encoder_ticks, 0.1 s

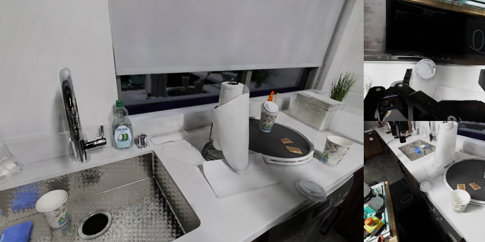R joints -1 -32 -13 -128 -4 85 -22, 316 -99 371, -21 8 -97, -15 98 12, 89. Camera 140 560 468, 83 -36 -42, -37 -93 5
2031,1684,1903,589,1998,3018,1802,89

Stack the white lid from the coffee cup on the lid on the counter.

2030,1809,1885,640,2020,3156,1845,89
